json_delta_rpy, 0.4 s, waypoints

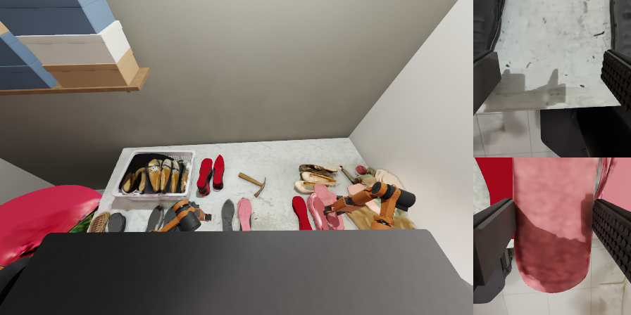R 314 -483 190, 7 0 -100, -5 -100 -1, 54. L 294 187 160, 14 0 -99, 1 -100 0, 70. Base. Camera 56 2 1016, 60 -1 -80, -1 -100 0

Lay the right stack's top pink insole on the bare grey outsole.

{"right": {"position": {"x": 2.0, "y": 45.5, "z": 32.3}, "rotation": {"roll": 0.2, "pitch": -0.3, "yaw": 3.5}, "grip": 0.65}, "left": {"position": {"x": -3.5, "y": 47.9, "z": 30.2}, "rotation": {"roll": 0.1, "pitch": -0.3, "yaw": -0.5}, "grip": 1.00}, "base": {"forward": 0.0, "left": 0.0, "turn_left": 0.1}}
